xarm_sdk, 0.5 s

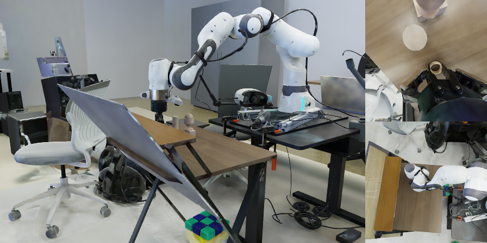R 712 -150 13, 0 -1 -100, 38 92 -1, 41. Camera 1327 1075 391, -50 -83 -22, -86 52 0
arm.set_servo_cartesian([711.8, -150.0, 13.4, -179.6, 0.0, 157.6])
arm.set_gripper_position(392)

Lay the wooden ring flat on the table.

arm.set_servo_cartesian([709.1, -147.6, 12.6, -179.9, 0.0, 157.8])
arm.set_gripper_position(770)
